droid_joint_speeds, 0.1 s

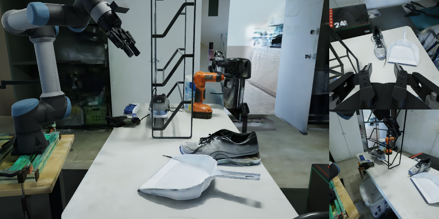R joints -233 -98 96 -125 -73 -20, 497 -319 388, 58 -29 -76, -45 -89 -1, 48. Camera 462 -1319 447, 14 95 -27, 99 -15 0

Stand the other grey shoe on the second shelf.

[0.12, 0.87, -0.92, 0.27, 0.06, -0.15, 0.44]
